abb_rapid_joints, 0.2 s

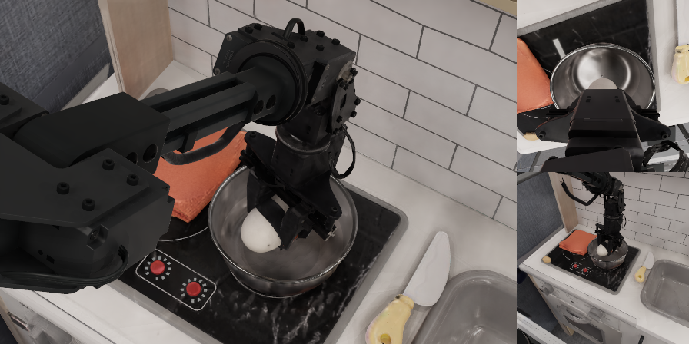R joints -1 26 6 2 69 13, 334 4 56, -21 5 -98, -26 -97 1, 29. Camera 43 -174 616, 47 32 -82, 56 -83 0
MoveAbsJ [-1.2,26.0,5.8,2.4,69.4,12.7], vmax, fine, tool0;
g_MoveTo 28.8;

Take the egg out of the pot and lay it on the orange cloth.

MoveAbsJ [-1.2,23.3,5.2,2.3,71.3,12.8], vmax, fine, tool0;
g_MoveTo 0.0;
